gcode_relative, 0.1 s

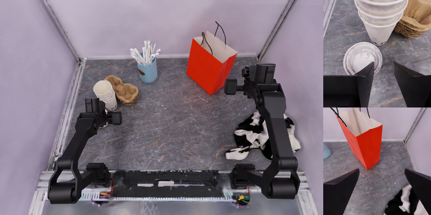R 353 -311 278, 76 -1 -65, -1 -100 0, 86. L 290 314 91, 58 2 -82, 4 -100 0, 34. Camera -150 0 971, 49 4 -87, 1 -100 -4

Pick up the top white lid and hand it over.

T2 G91 G1 X0.9 Y0.4 Z-1.9 A0.0 B0.0 C0.0 S15.8
